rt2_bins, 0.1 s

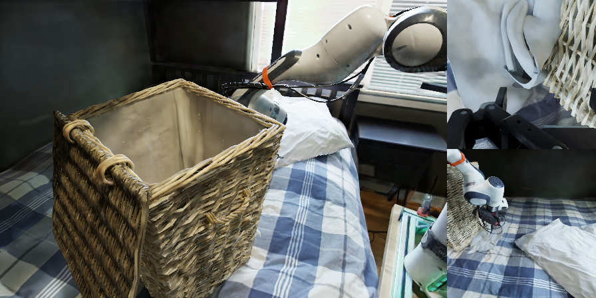R 664 63 171, 28 48 -83, -13 88 47, 86. Camera 229 665 734, 49 -70 -52, -82 -58 1

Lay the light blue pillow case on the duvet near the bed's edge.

0 130 130 121 127 126 127 0
